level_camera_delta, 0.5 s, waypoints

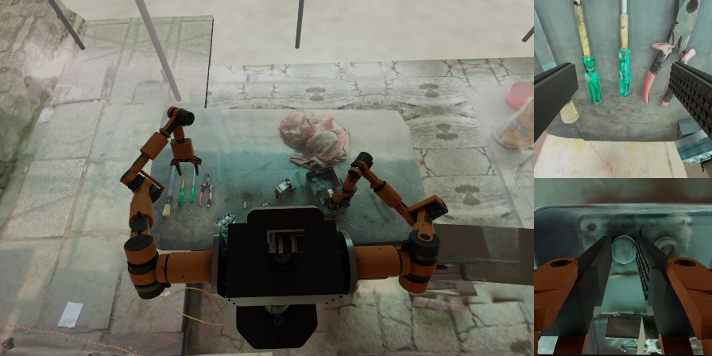R 317 1298 518, 0 100 1, -96 0 -29, 20. L -378 1229 650, 1 94 -35, 100 1 4, 71. Camera 1322, -1 89 46, 100 1 0

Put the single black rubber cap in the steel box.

R502491500499501500515 L502502499500500500501
